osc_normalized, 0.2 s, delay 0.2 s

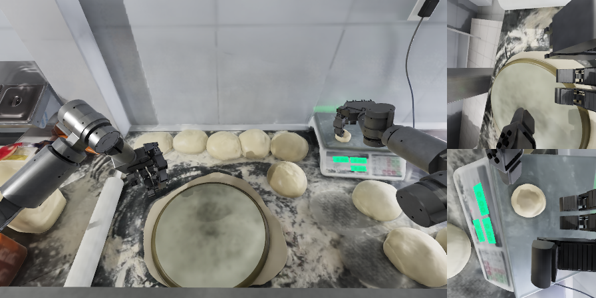R 739 -503 165, 0 0 -100, -68 74 0, 75, tips -59 -51 146, -80 -135 144, -57 -156 143, -5 -90 64. L 445 223 163, -60 -60 -53, 24 50 -83, 47, tips -57 82 129, -64 134 124, -42 161 129, -11 105 31. Base. Camera 59 0 755, 69 1 -72, 1 -100 -1

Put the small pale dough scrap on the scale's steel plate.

[-0.053, 0.033, 0.048, 0.035, 0.001, 0.004, -0.27, 0.000, 0.000, 0.000, 0.000, 0.000, 0.000, 0.000, 0.000, 0.000, 0.000, 0.000, 0.000, -0.007, -0.013, -0.037, -0.002, 0.000, -0.010, 0.23, 0.000, 0.000, 0.000, 0.000, 0.000, 0.000, 0.000, 0.000, 0.000, 0.000, 0.000, 0.000, 0.000, 0.000, 0.000]
